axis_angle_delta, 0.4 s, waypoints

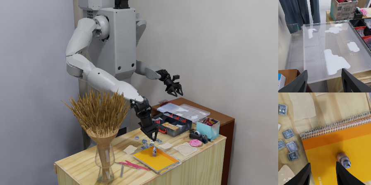R 720 -300 105, 9 30 -95, 96 -27 0, 36. L 410 249 123, 89 -13 -44, -14 -99 1, 51. Base. Camera 1763 -1297 884, -71 62 -34, 66 75 0

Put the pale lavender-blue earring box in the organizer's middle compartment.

right position: -4.5 2.3 -1.4; rotation: -0.13 0.01 0.99 15.5; gripper: 2.3
left position: 0.0 0.0 0.0; rotation: -0.06 -0.57 0.82 0.1; gripper: 5.0
base: 0.0 0.0 0.0
